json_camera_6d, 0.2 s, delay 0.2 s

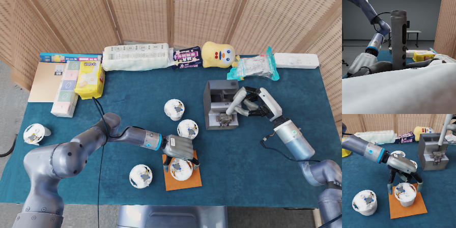R 217 -35 647, -100 -1 -2, 0 -94 35, 19, tips 1 98 119, -11 116 144, -13 82 82, -29 80 72, -47 77 73. L 40 202 738, 6 87 50, 100 -8 2, 94, tips -2 66 146, 10 153 154, 20 77 85, 31 83 75, 48 83 70. Camera 829, -1 -35 -94
{"right": {"position": [0.217, -0.035, 0.647], "rotation": [0.022, -0.347, -0.938, 0.004, -0.938, 0.347], "gripper": 0.019, "thumb": [0.001, 0.098, 0.119], "index": [-0.011, 0.116, 0.144], "middle": [-0.013, 0.082, 0.082], "ring": [-0.029, 0.080, 0.072], "little": [-0.047, 0.077, 0.073]}, "left": {"position": [0.040, 0.202, 0.738], "rotation": [-0.053, -0.492, 0.869, 0.997, -0.079, 0.016], "gripper": 0.094, "thumb": [-0.002, 0.066, 0.146], "index": [0.010, 0.153, 0.154], "middle": [0.020, 0.077, 0.085], "ring": [0.031, 0.083, 0.075], "little": [0.048, 0.083, 0.070]}}

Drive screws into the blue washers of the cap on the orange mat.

{"right": {"position": [0.217, -0.035, 0.647], "rotation": [0.022, -0.348, -0.937, 0.005, -0.938, 0.348], "gripper": 0.000, "thumb": [0.001, 0.098, 0.120], "index": [-0.011, 0.116, 0.144], "middle": [-0.013, 0.082, 0.082], "ring": [-0.029, 0.080, 0.072], "little": [-0.047, 0.077, 0.073]}, "left": {"position": [0.041, 0.206, 0.741], "rotation": [-0.048, -0.490, 0.870, 0.997, -0.078, 0.011], "gripper": 0.100, "thumb": [-0.002, 0.066, 0.146], "index": [0.010, 0.152, 0.154], "middle": [0.020, 0.077, 0.085], "ring": [0.031, 0.083, 0.075], "little": [0.048, 0.083, 0.070]}}
